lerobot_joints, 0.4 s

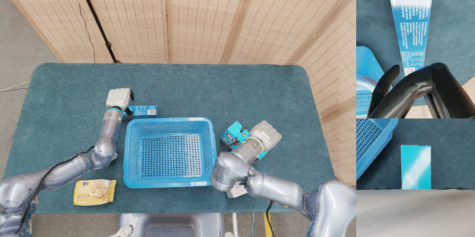R joints 60 -91 53 -95 23 111 -66, 442 -289 161, 26 24 -94, 69 -73 0, 82, tips -24 80 131, -33 147 136, -34 78 85, -46 79 69, -62 78 62. L joints -63 -95 -31 -60 5 42 61, 589 178 94, 11 -49 -86, 99 6 9, 52, tips 22 91 121, 39 134 134, 37 79 83, 48 81 66, 63 82 57. Camera 230 -16 856, 38 -1 -93, 3 -100 2
{"right_j1.pos": 59.8, "right_j2.pos": -91.1, "right_j3.pos": 52.5, "right_j4.pos": -94.8, "right_j5.pos": 22.8, "right_j6.pos": 111.4, "right_j7.pos": -66.4, "right_grip.pos": 82, "right_thumb_x.pos": -24.4, "right_thumb_y.pos": 80.3, "right_thumb_z.pos": 131.2, "right_index_x.pos": -33.1, "right_index_y.pos": 147.2, "right_index_z.pos": 135.8, "right_middle_x.pos": -34.4, "right_middle_y.pos": 78.1, "right_middle_z.pos": 85.4, "right_ring_x.pos": -46.5, "right_ring_y.pos": 78.9, "right_ring_z.pos": 69.4, "right_little_x.pos": -61.9, "right_little_y.pos": 78.3, "right_little_z.pos": 61.9, "left_j1.pos": -63.4, "left_j2.pos": -95.2, "left_j3.pos": -31.4, "left_j4.pos": -60.0, "left_j5.pos": 4.7, "left_j6.pos": 41.8, "left_j7.pos": 60.7, "left_grip.pos": 52, "left_thumb_x.pos": 22.1, "left_thumb_y.pos": 90.7, "left_thumb_z.pos": 120.5, "left_index_x.pos": 39.3, "left_index_y.pos": 133.8, "left_index_z.pos": 134.2, "left_middle_x.pos": 37.3, "left_middle_y.pos": 78.9, "left_middle_z.pos": 83.1, "left_ring_x.pos": 47.6, "left_ring_y.pos": 81.1, "left_ring_z.pos": 65.6, "left_little_x.pos": 63.1, "left_little_y.pos": 81.7, "left_little_z.pos": 57.0}

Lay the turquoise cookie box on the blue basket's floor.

{"right_j1.pos": 59.0, "right_j2.pos": -92.3, "right_j3.pos": 50.9, "right_j4.pos": -93.8, "right_j5.pos": 21.3, "right_j6.pos": 109.5, "right_j7.pos": -65.6, "right_grip.pos": 89, "right_thumb_x.pos": -24.3, "right_thumb_y.pos": 80.5, "right_thumb_z.pos": 131.1, "right_index_x.pos": -33.1, "right_index_y.pos": 146.9, "right_index_z.pos": 135.8, "right_middle_x.pos": -34.4, "right_middle_y.pos": 78.1, "right_middle_z.pos": 85.4, "right_ring_x.pos": -46.5, "right_ring_y.pos": 78.9, "right_ring_z.pos": 69.4, "right_little_x.pos": -62.0, "right_little_y.pos": 78.3, "right_little_z.pos": 61.9, "left_j1.pos": -63.4, "left_j2.pos": -95.2, "left_j3.pos": -31.4, "left_j4.pos": -60.0, "left_j5.pos": 4.7, "left_j6.pos": 41.8, "left_j7.pos": 60.7, "left_grip.pos": 59, "left_thumb_x.pos": 21.9, "left_thumb_y.pos": 91.1, "left_thumb_z.pos": 120.0, "left_index_x.pos": 39.3, "left_index_y.pos": 133.0, "left_index_z.pos": 134.2, "left_middle_x.pos": 37.3, "left_middle_y.pos": 78.9, "left_middle_z.pos": 83.1, "left_ring_x.pos": 47.6, "left_ring_y.pos": 81.1, "left_ring_z.pos": 65.6, "left_little_x.pos": 63.1, "left_little_y.pos": 81.7, "left_little_z.pos": 57.0}
